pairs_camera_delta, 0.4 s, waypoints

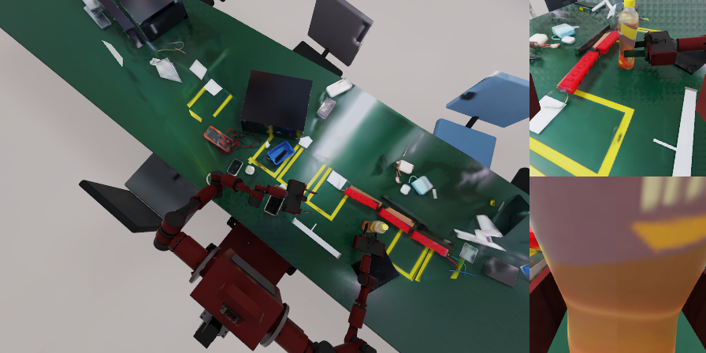R 614 293 1370, 31 -90 32, 95 31 -5, 53. L 240 132 1209, 91 28 31, -23 95 -20, 92. Camera 1472, 0 -19 -98

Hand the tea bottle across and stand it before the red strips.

R: position x=+0 y=+0 z=+0 grip=-33 | L: position x=+0 y=+0 z=+0 rotation rx=+0.0 ry=-0.1 rz=+0.0 grip=-1
